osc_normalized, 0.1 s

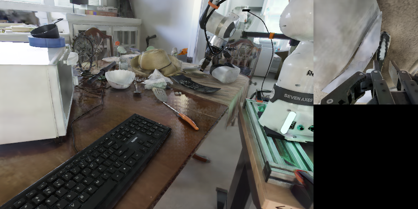R 501 321 38, 0 34 -94, -100 6 2, 22. Camera -662 260 308, 88 25 -41, 30 -95 7

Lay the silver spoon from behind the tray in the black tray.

[-0.002, 0.007, -0.001, 0.005, -0.001, -0.002, 0.50]
